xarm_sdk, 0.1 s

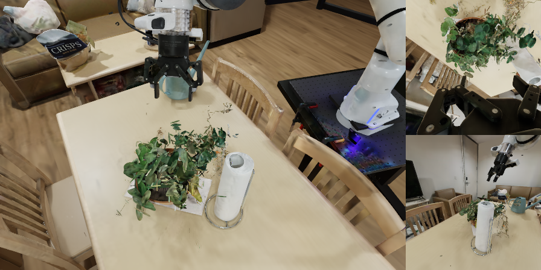R 747 70 366, 15 39 -91, -93 37 1, 87. Camera 783 587 816, -14 -63 -76, -97 22 -1
arm.set_servo_cartesian([746.8, 70.4, 365.5, 179.4, 25.0, -112.0])
arm.set_gripper_position(843)

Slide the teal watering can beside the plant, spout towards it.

arm.set_servo_cartesian([741.8, -18.6, 355.3, 179.8, 23.5, -118.4])
arm.set_gripper_position(850)
